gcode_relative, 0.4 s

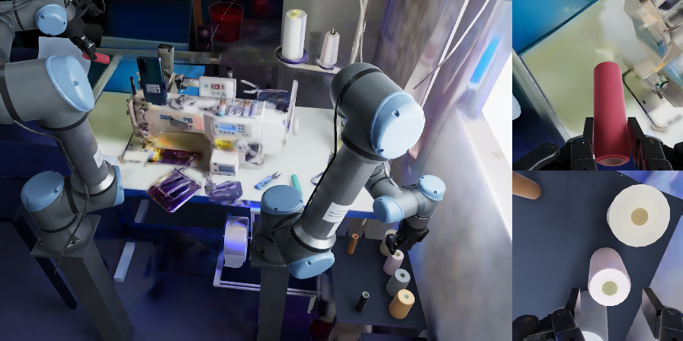R 42 -736 125, 1 0 -100, 34 -94 0, 54. L 495 326 524, 31 -9 -95, -59 -80 -12, 30. Camera -722 -267 1242, 70 1 -71, 4 -100 2

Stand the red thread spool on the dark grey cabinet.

T1 G91 G1 X0.0 Y0.0 Z0.0 A0.0 B0.0 C0.0 S53.7
T2 G91 G1 X-27.4 Y-121.4 Z88.1 A-3.4 B-11.7 C-14.1 S0.1
